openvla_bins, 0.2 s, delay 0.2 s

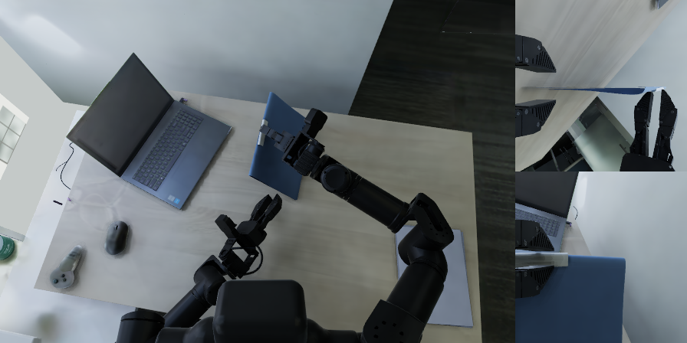R 28 -133 1188, -48 -39 79, 72 35 60, 19. L 51 92 1208, 50 -67 55, 67 -10 -73, 37. Camera 1228, -2 -37 -93

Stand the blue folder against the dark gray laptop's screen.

128 128 128 128 128 128 0 137 119 136 129 127 126 39
